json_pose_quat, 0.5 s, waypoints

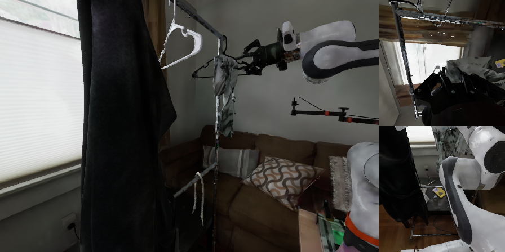R 449 -99 981, 99 1 -16, -16 -2 -99, 36. Camera 219 591 840, 57 -80 -19, -82 -58 1
{"arm": {"position": [0.449, -0.099, 0.981], "rotation": [0.460, -0.544, 0.530, -0.460], "gripper": 0.036}}

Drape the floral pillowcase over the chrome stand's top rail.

{"arm": {"position": [0.460, -0.135, 1.160], "rotation": [0.571, -0.550, 0.430, -0.432], "gripper": 0.000}}
